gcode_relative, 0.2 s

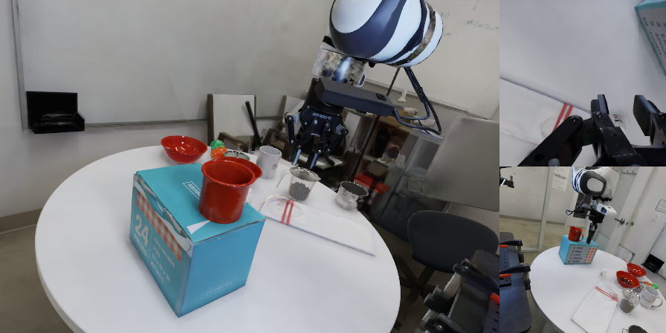R 527 -17 248, 3 4 -100, 60 80 4, 32. Camera 247 500 464, 57 -72 -41, -69 -68 23

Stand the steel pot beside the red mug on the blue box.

G91 G1 X2.4 Y-28.2 Z-9.4 A-0.2 B0.1 C0.5 S31.8
